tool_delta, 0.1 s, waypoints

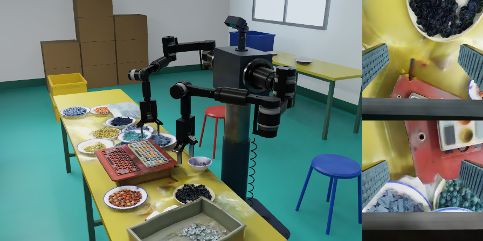R -172 783 1882, 6 99 -13, -96 3 -27, 82. L 20 746 1511, 0 100 -1, -59 0 -81, 83. Camera 899, 0 34 94, 100 0 0

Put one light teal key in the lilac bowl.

R359539486500500502503 L500501500500500501501
